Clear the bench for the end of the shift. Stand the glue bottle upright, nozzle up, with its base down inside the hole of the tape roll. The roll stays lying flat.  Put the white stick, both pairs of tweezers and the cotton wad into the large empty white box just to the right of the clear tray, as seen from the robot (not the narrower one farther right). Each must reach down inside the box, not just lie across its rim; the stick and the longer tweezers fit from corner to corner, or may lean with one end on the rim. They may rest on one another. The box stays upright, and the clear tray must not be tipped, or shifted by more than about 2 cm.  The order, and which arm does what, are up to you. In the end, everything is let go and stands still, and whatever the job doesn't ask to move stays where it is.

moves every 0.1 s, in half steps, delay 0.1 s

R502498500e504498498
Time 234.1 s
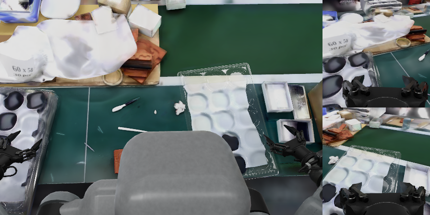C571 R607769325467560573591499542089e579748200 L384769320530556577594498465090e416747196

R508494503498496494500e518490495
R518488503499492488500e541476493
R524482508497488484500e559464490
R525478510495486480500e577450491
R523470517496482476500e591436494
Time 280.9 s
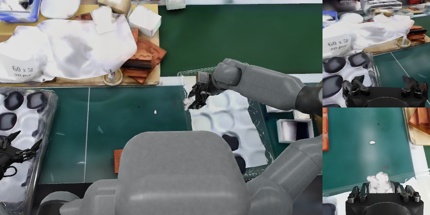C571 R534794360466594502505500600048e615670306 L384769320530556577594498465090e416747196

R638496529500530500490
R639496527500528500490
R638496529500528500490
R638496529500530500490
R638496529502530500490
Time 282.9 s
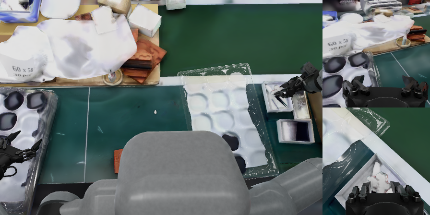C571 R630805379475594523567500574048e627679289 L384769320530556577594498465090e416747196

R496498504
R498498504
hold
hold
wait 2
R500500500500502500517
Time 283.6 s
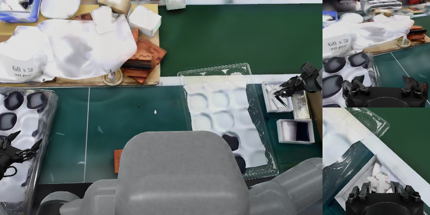C571 R630804379475594523567499574048e627679289 L384769320530556577594498465090e416747196

R500500500500502500517
R498500500500500500515
R500500500500500500505
hold
hold
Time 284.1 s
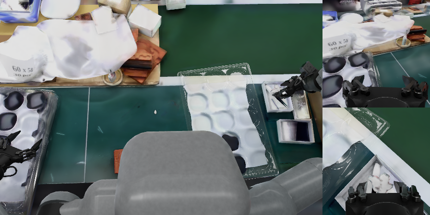C571 R630804379475594523567500574065e628678289 L384769320530556577594498465090e416747196

hold
R500476500
R502450500
R510424495
R519412485
R523424481
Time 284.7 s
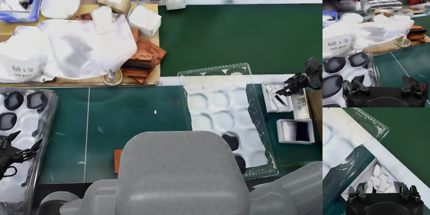C571 R631794378475594522567500574065e630675284 L384769320530556577594498465090e416747196

R523442481
R515472487
R504492496
R498502494
R500502494
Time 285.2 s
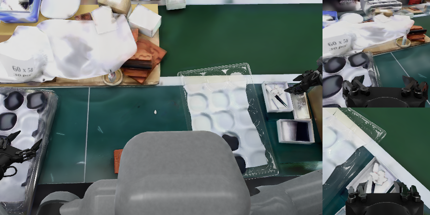C571 R635784376475594524567499574065e633673277 L384769320530556577594498465090e416747196

R502502496
R502504496
hold
hold
hold
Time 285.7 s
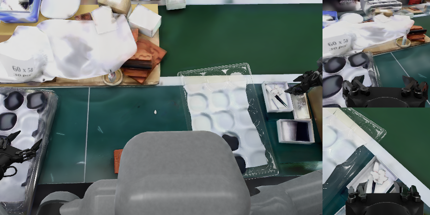C571 R635784375475594523567499574065e633673277 L384769320530556577594498465090e416747196

hold
hold
hold
hold
hold
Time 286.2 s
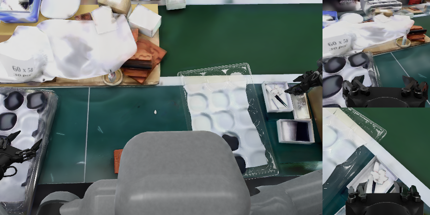C571 R635784375475594523567500574065e633673277 L384769320530556577594498465090e416747196

hold
hold
hold
hold
hold
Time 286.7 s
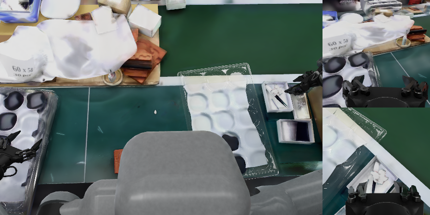C571 R635784375475594523567500574065e633673277 L384769320530556577594498465090e416747196

done
